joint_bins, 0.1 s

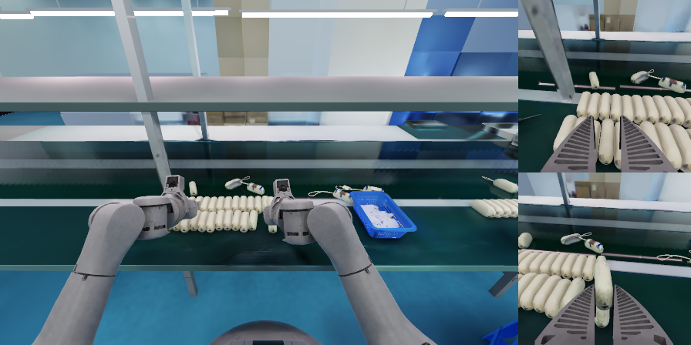R joints -62 -2 -24 -120 42 -68 -51, 469 -28 104, 80 8 -60, 10 -99 1, 29. L joints 68 18 -2 -125 -48 68 37, 488 279 111, 81 8 -58, 10 -100 0, 43. Base. Camera -120 25 603, 86 0 -50, 0 -100 0

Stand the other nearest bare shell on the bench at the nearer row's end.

122 135 120 126 123 133 119 51 128 128 128 128 128 128 128 93 128 128 128
